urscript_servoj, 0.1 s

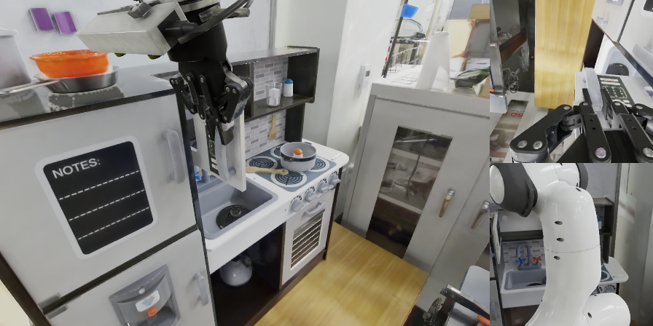R joints 19 8 11 -95 -12 96 113, 524 245 313, 2 -22 -98, 99 14 -1, 18. Camera 238 455 458, 65 -58 -49, -68 -74 -3
servoj([0.3364, 0.1343, 0.1971, -1.6587, -0.2106, 1.6792, 1.9713])
rq_move(205)

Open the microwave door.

servoj([0.3408, 0.1370, 0.2026, -1.6558, -0.2082, 1.6859, 1.9737])
rq_move(255)
